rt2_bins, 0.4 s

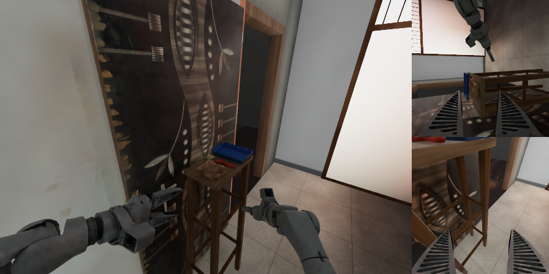R 534 -225 -378, 77 2 -64, 0 -100 -2, 119. L 333 125 -154, 71 -62 -34, -26 22 -94, 79. Base. Camera -112 24 266, 93 0 -37, 0 -100 0

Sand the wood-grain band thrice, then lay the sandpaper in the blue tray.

0 128 128 128 128 128 128 2 128 128 128 128 128 128 85 141 118 129
